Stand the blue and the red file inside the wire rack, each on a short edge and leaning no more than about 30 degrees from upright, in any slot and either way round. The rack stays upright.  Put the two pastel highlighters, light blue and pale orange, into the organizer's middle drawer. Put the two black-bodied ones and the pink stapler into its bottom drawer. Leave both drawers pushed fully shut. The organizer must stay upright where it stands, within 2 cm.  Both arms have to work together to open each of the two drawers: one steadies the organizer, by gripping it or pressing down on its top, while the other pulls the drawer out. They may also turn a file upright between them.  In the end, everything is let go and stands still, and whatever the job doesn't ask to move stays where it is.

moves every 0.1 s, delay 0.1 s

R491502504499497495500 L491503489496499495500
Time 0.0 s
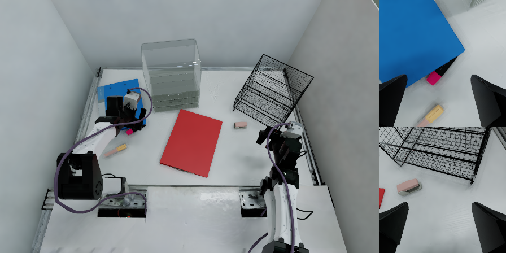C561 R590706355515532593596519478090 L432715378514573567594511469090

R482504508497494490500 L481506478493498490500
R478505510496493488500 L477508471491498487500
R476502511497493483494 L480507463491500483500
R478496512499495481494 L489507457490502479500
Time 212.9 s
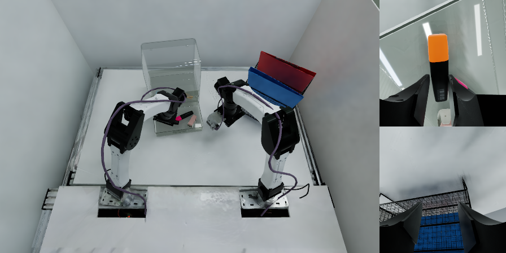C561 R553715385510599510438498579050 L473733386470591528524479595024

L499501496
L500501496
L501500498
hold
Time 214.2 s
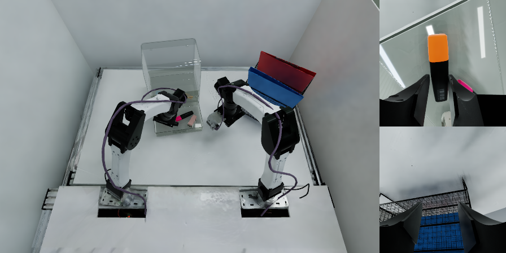C561 R553715385510599510438498579050 L473734385468591526525481595024

hold
hold
hold
L500499500500500499515
L500499500500500499515
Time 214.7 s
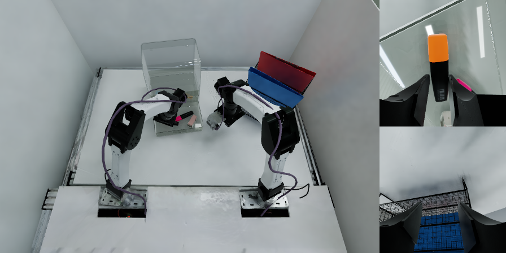C561 R553715385510599510438498579050 L473734385468591526525481595025

L500493500500500499513
L501487500
L502474500
L504462501
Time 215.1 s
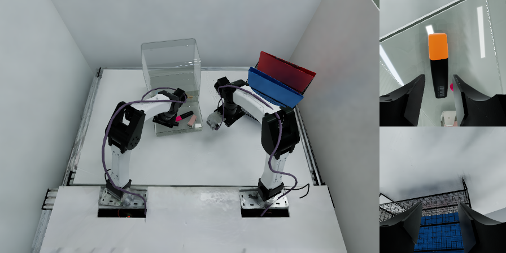C561 R553715385510599510438498579050 L473732385468591526525482595038

L506456499503500497500
L507454496505501495500
L506462490510501492489
L506469489514502489489
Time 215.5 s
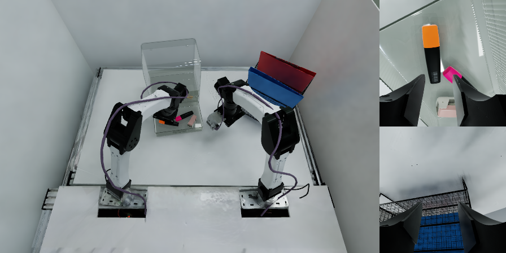C561 R553715385510599510438498579050 L475722386470591529526478594035

L502480484518503487483
L501487485521504484490
L499489485524504482485
L499487487525504480491
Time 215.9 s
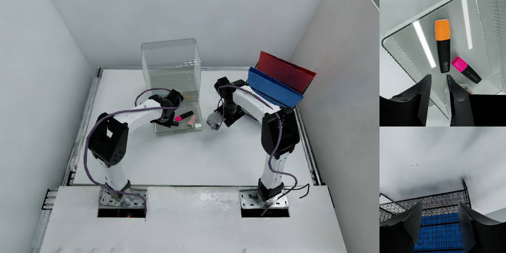C561 R553715385510599510438498579050 L471721376479588542526464590016

L500487487526504477484
L501489486526504476489
L502496486525504476495
L504499487524503476500
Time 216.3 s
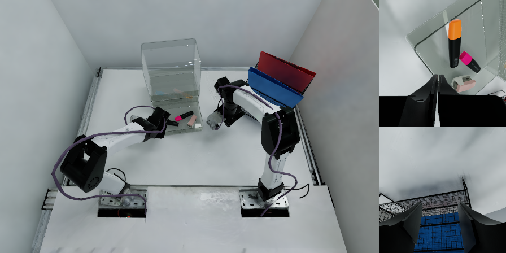C561 R553715385510599510438498579050 L466722366494581559521444580000

L508502493524502478500
L511502496525502480500
L514503502523501483500
L514502508522500485500
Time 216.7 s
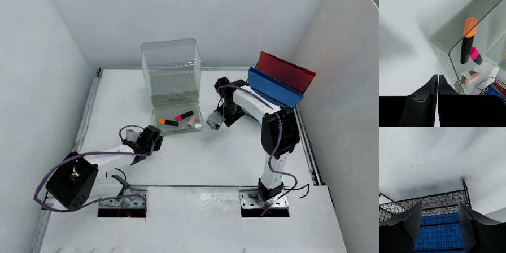C561 R553715385510599510438498579050 L465730359505572570516431570000

L512500518520498488500
L509502523517497490500
L507497528514497491500
L505491533513498491500
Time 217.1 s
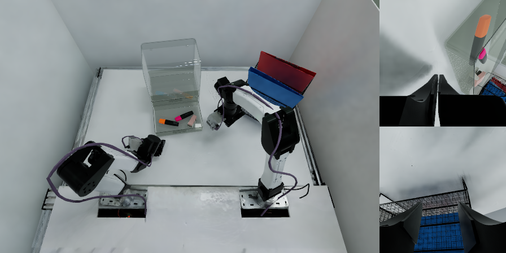C561 R553715385510599510438498579050 L466738360507566575513425565000

L502484539512499492500
L501482544510500493500
L504480551509502493500
L506479555509503493500
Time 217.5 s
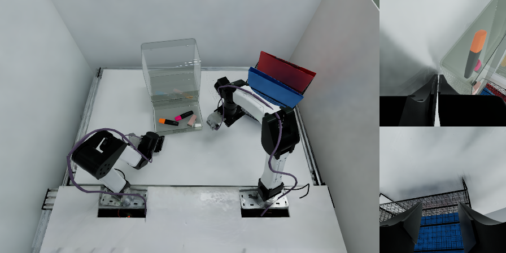C561 R553715385510599510438498579050 L464739369505564577510423563000

L505479559509503494500
L504479559509504494500
L505479544509504495500
L504481541508504495500
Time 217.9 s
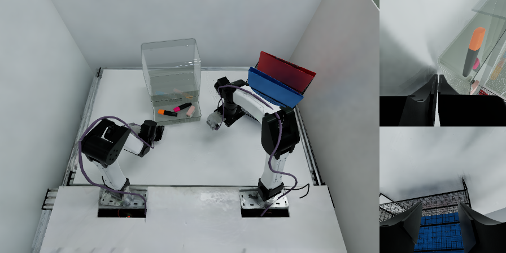C561 R553715385510599510438498579050 L463738384506562578508422562000

L503483537507503496500
L501485538506503496500
L500485536506502496500
L500485530506502496500
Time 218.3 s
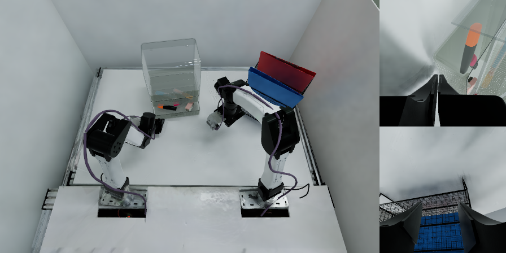C561 R553715385510599510438498579050 L463737393508561579508421560000

L501487526506502496500
L500487524505502497500
L501487520505502497500
L500487519505502497500
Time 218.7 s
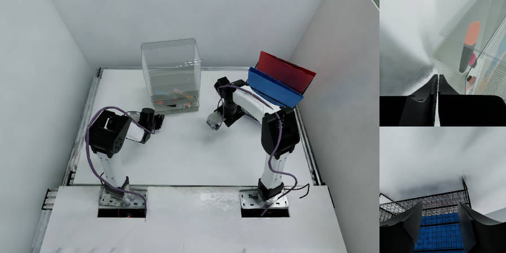C561 R553715385510599510438498579050 L463737397509561579508421560000

L500487518506501497500
L500488520506501497500
L499488520506501497500
L499487518505501497500
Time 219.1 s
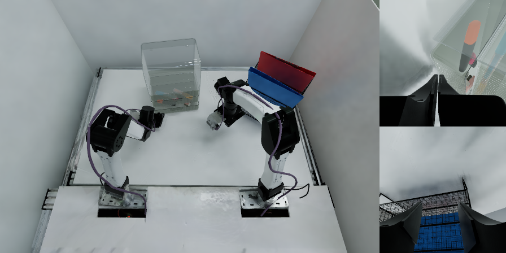C561 R553715385510599510438498579050 L463737400509561579509421560000

L499487515505501497500
L499487513505501497500
L500487512506501497500
L500487512506500497500
